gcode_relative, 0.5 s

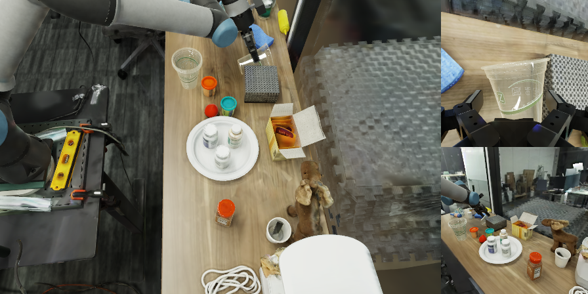R 729 327 52, 39 -40 -83, -5 -91 41, 85. Camera 535 -404 827, 6 44 -89, 100 -7 3

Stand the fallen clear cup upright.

G91 G1 X2.3 Y-1.8 Z-4.1 A0.0 B0.0 C0.1 S85.0
